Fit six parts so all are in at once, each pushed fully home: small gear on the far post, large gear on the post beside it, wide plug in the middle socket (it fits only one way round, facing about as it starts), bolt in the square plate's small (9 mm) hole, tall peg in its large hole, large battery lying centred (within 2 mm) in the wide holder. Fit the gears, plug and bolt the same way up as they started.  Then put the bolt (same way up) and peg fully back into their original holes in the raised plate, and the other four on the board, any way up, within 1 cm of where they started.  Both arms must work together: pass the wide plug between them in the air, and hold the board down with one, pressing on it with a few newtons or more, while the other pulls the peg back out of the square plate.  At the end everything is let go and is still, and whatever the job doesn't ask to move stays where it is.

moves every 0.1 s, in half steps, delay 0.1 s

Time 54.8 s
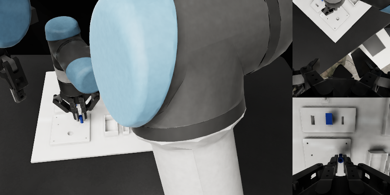C545 R450667390500600500599500513011 L428605353498600499577501436085

R500506500
R500506500
hold
R500504500
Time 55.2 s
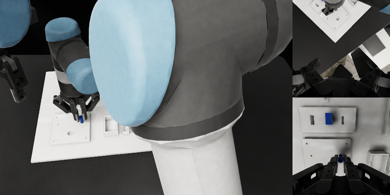C545 R450668390500600500599500513011 L428605353498600499577501436085

R500504500
R500504500
R500504500
hold
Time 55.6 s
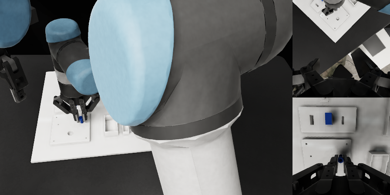C545 R450668390500600500599500513011 L428605353498600499577501436085

R500504500
hold
hold
R502502499
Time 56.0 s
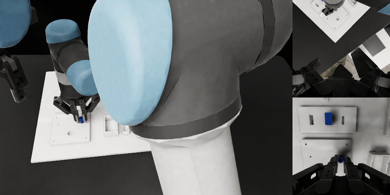C545 R450669390500600500599500513011 L428605353498600499577501436085

hold
R500502500
hold
R500502500
R500504500
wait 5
R502502499
R502500499
R500500500500500500527
